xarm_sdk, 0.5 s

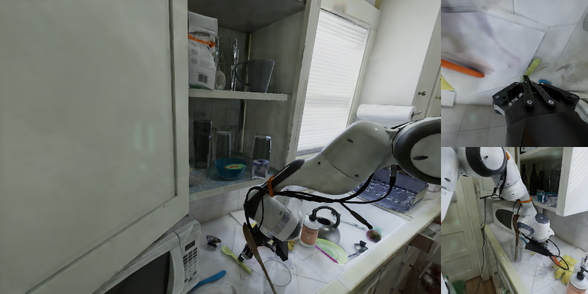R 614 -8 205, 38 28 -88, -37 92 13, 1. Camera 298 494 825, 65 -71 -27, -73 -68 5
arm.set_servo_cartesian([613.7, -8.5, 204.8, 171.4, 27.2, -162.1])
arm.set_gripper_position(12)

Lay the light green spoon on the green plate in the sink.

arm.set_servo_cartesian([607.8, -7.3, 202.6, 171.0, 26.5, -162.2])
arm.set_gripper_position(386)
